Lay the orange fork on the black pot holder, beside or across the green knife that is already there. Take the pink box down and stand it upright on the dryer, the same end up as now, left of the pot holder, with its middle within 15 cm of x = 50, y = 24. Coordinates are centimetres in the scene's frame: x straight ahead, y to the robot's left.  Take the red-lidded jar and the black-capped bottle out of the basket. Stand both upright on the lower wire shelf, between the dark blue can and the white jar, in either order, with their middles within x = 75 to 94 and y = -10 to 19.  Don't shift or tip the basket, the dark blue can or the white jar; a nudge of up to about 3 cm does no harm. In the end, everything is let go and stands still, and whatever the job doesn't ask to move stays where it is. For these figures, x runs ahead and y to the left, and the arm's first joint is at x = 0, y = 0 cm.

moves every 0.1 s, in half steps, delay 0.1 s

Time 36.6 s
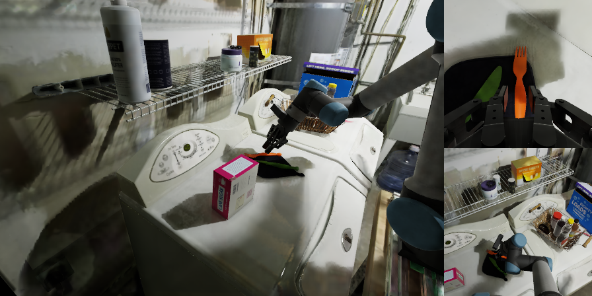C531 R551615439450587494489500599029

R507470505500500500522
R507478505500500500521
R505488505500500500508
R502498504
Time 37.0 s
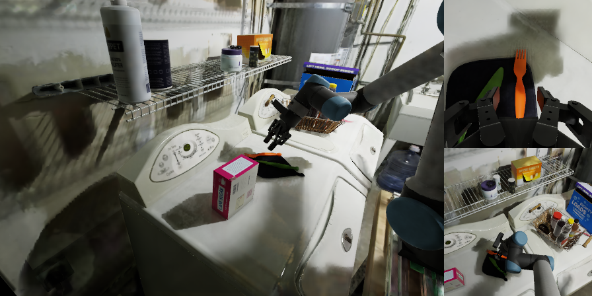C531 R552611439450587494489500599051

R500498504
R500498504
R500498504
hold
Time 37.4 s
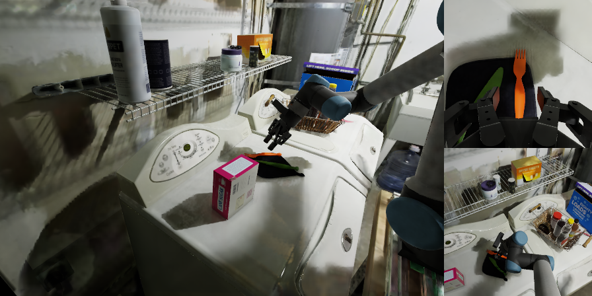C531 R552611439450587494489501599052

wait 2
R501496510
R506488532500502500500
R514478565
R524466600500504502500
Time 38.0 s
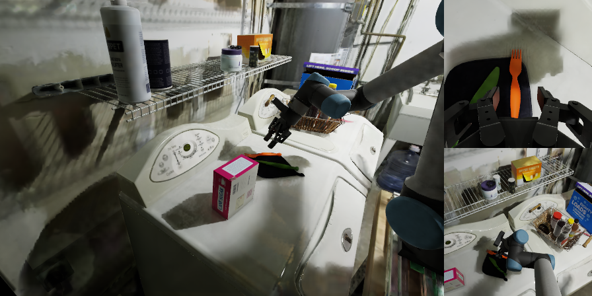C531 R553610441450587494489500599052

R535454631500504502500
R548440653500506502500
R566430669498506502500
R585420679498508504500
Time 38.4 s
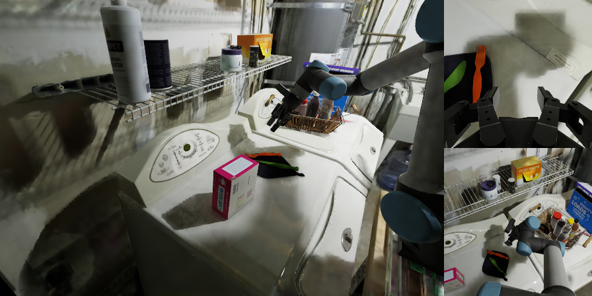C531 R560600466449586496492500600052

R606410685498508504500
R624404681500510504500
R641398673500510504500
R655396657501510506500
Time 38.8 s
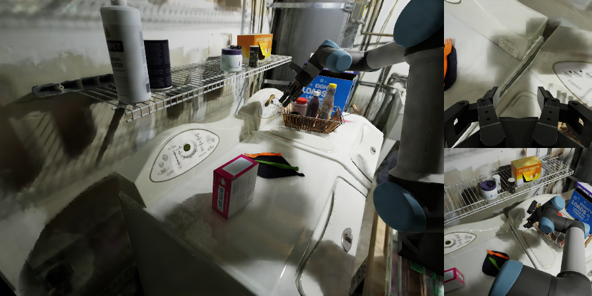C531 R579583499447585499498500600052

R667394639501508506500
R673396619503508506500
R672402597503510506500
R664408575503510506500
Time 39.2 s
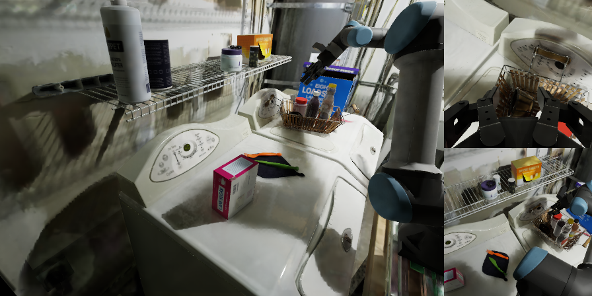C531 R609563524444583503504499600052

R656418556503510506500
R642426540503508506500
R622440526503506506500
R599452517500504504500
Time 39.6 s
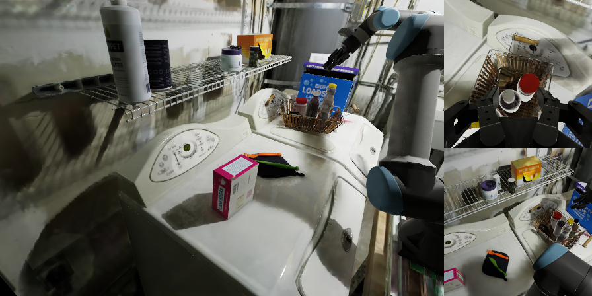C531 R637548534441581508510497600052

R574466510500504502500
R545480505
R518496502
R504504502
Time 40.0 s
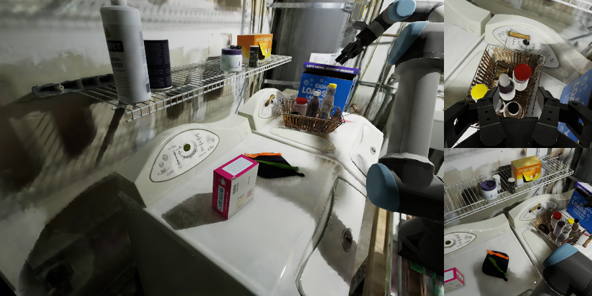C531 R649541535441580510512497599052

R500506502
R500504502
R500504502
R500504500
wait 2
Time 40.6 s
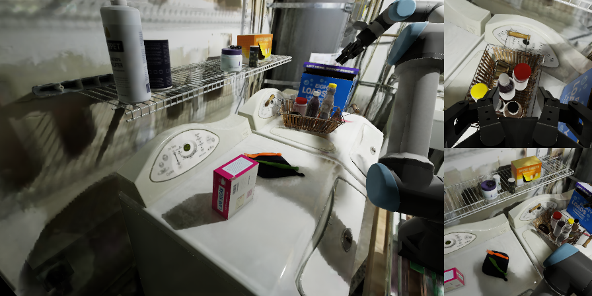C531 R650541535440580509512497599052

hold
hold
R500520500501498508500
R502572500499494524500
R504628496499494544500
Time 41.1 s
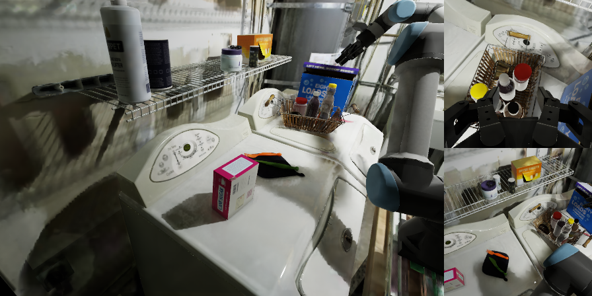C531 R649544535438578509511498599052

R507656489501496556500
R508648485503502556500
R509604487503504540500
R505552493502504520500
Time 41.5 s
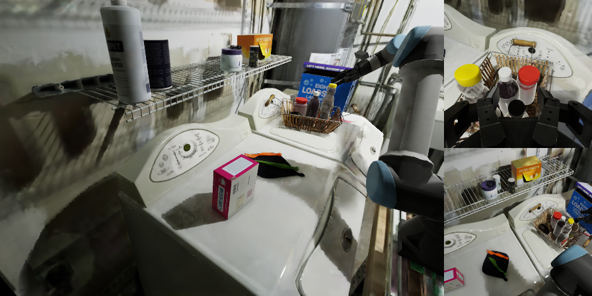C531 R650569534417554508510500600052

R502514498
hold
hold
hold
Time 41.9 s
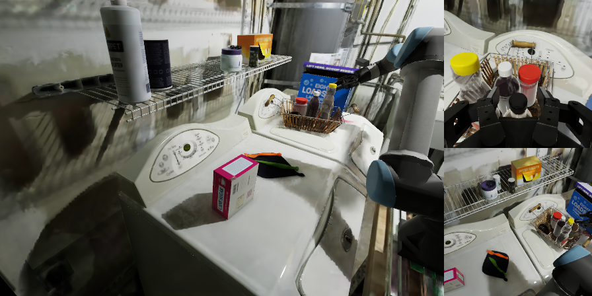C531 R651573533414550510511500599052

R498512500
R494524501
R492532501
R490534501
R490534501
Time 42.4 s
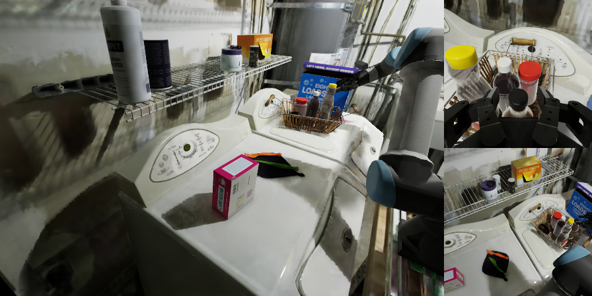C531 R650577533414550510511500599052

R490524501
R492516501
R492514501
R492516501
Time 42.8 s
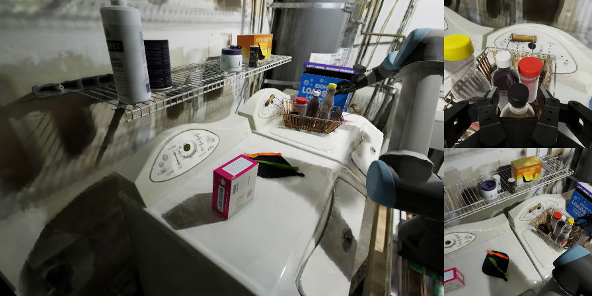C531 R650581533414550510511500599052

R492514499
R494508499
R494506501
R494502501498498500460
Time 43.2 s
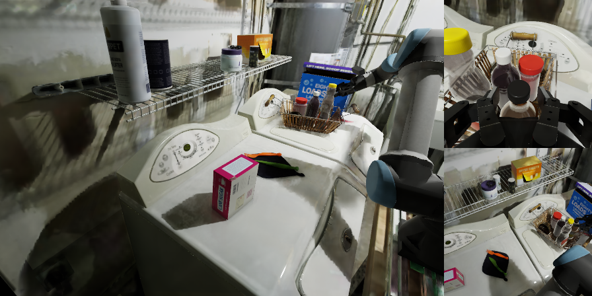C531 R649583533414550510511500599052

R494502501498498500460
R496500500500498498460
R496500500500500498466
R498502500500500500472
